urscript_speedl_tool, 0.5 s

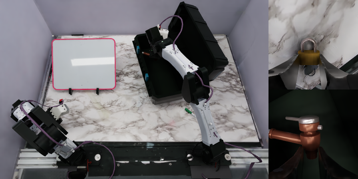R 125 875 709, 12 76 64, 98 2 -21, 25. L -406 937 304, 29 93 23, 64 -1 -77, 35. Camera 956, 0 88 48, 100 0 0

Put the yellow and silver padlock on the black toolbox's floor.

speedl(in_tool([-0.021, -0.001, 0.030, 0.00, 0.00, -0.01]), a=5) # right
rq_move(255) # right
speedl(in_tool([0.000, 0.000, 0.000, 0.00, 0.00, 0.00]), a=5) # left
rq_move(255) # left
